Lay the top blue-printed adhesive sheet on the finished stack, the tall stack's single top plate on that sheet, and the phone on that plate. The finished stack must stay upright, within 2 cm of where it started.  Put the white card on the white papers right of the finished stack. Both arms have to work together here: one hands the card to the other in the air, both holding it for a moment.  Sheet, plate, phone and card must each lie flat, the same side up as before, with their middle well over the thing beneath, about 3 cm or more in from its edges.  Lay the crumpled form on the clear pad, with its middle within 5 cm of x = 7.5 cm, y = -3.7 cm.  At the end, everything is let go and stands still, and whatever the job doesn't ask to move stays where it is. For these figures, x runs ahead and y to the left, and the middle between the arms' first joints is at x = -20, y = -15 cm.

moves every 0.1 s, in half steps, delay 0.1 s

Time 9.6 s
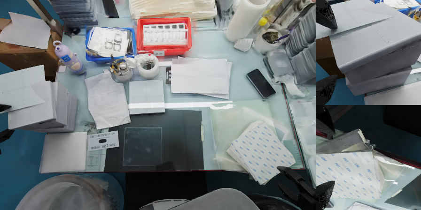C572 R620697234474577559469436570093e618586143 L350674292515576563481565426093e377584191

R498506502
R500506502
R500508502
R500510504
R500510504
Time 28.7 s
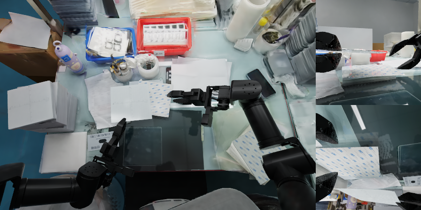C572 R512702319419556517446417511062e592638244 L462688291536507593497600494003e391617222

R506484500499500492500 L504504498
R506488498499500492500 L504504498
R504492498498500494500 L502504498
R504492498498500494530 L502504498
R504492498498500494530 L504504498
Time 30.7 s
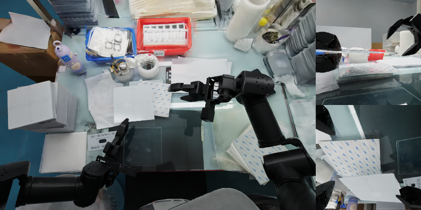C572 R514692320429569515433427514092e592638243 L464691291537507593497600494003e393620223

R502504500
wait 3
L520510506
L541520511498500502499
L553522514496502500499
L551522514
L547528514492500503499
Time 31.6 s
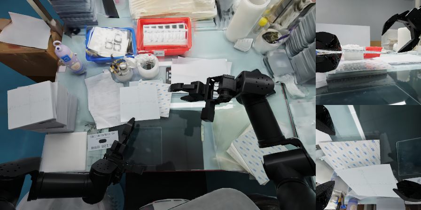C572 R514693320429569515432428514092e592638243 L472695293537509592497600492003e397624226

L547534512488500505499
L531536508479500506499
L514544505471500512499
L504540500477500510498
L500538494484500505500
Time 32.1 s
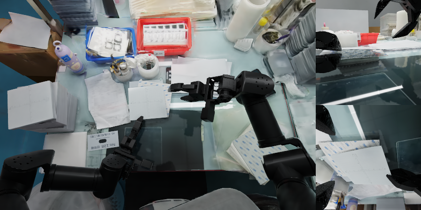C572 R514693320429569515432428514092e592638243 L479704296536526590490597476005e402626232

L498526496477500508516
L498510500471500512515
L497494482475500510518
L499488464477502508512
L493476463475500506524
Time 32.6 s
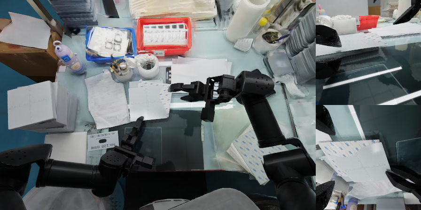C572 R514693320429569515432428514092e592638243 L479707292532549581482587455026e400620235

L489454481482498505519
L479438488480492504530
L466438479472490504522
L463432483472488502526
L455436486474486504517
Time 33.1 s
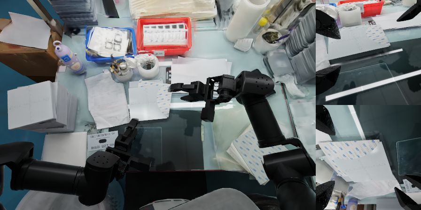C572 R514693320429569515432428514092e592638243 L471696285523569568482572433063e393607234

L455438486474486502521
L453440486474486502514
L451440488476486502517
L451442488476486502512
L470462500488492501507
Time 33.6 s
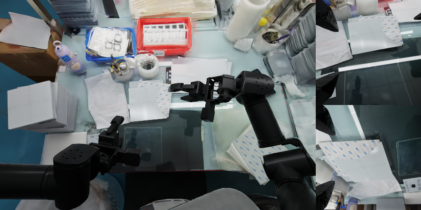C572 R514693320429569515432428514092e592638243 L458684279513587548490550414090e386595228

L493480510
hold
hold
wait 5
L496506500498498500500e500504498
L488522501492494499500e500510496
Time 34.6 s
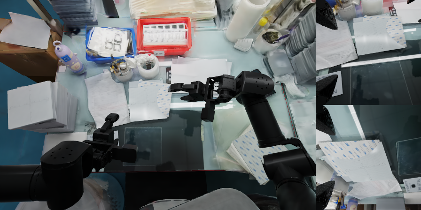C572 R514693320429569515432428514092e592638243 L457681280513586549490550414093e384592226

L478542504484490501500e500520494
L466558503478488502500e501528492
L454568496472484502500e501534488
L443576487468482503500e501536484
L433578481467480505500e502538480
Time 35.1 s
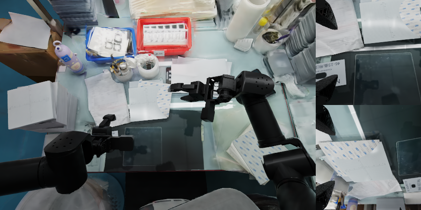C572 R514693320429569515432428514092e592638243 L448696278507596529500529404093e384599223

L430576470465482505500e502536478
L431566464468482503500e500530478
L433554463471484506500e500524478
L444540468478488504500e499520482
L468526479488492503500e501512488
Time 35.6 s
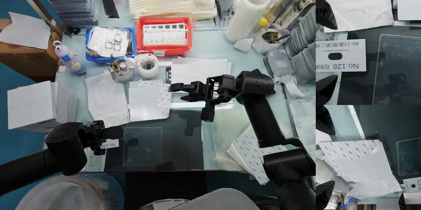C572 R514693320429569515432428514092e592638243 L432711269501600502513502401093e385606219

L485510493496496502500e500504496
L496502500
hold
hold
hold
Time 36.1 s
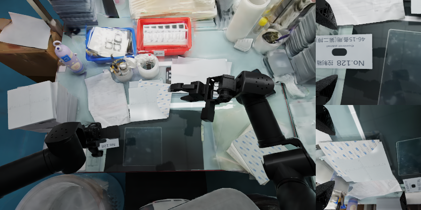C572 R514693320429569515432428514092e592638243 L430713268500600500514500401093e385607218

hold
L500504502
L500508502
L502510500
L502512498
L502512498
L500512498
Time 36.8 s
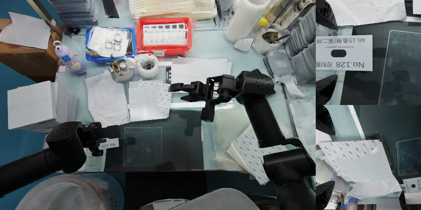C572 R514693320429569515432428514092e592638243 L430715269500600501515501401093e385608218

L500512496
L502514496
L502512496
L502512496
L502510496
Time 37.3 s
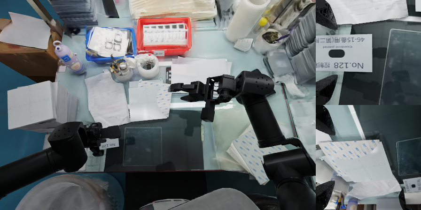C572 R514693320429569515432428514092e592638243 L430717269500600501515501401093e385609219

L502510496
L502510498
L500510498
L502510496
L500500500
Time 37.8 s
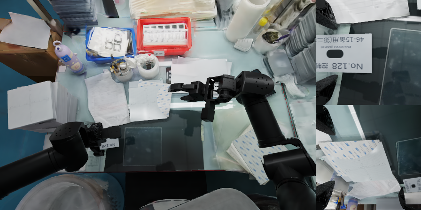C572 R514693320429569515432428514092e592638243 L430718269500600500515500401093e386609219

hold
hold
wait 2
R502498504500502500500e500500500
R509494519498508502500e502500500
R517488539498518504500e502500500
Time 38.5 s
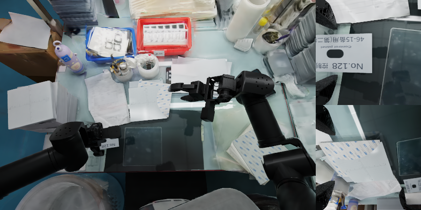C572 R515692321429569516433428516092e592638243 L430718269500600500515500401093e386609219

R531484561498528506500e504500498
R542480574497534508500e506500496
R560482583493542510500e508500495
R579482592491548509500e510500495
R599484594489552511500e511500493
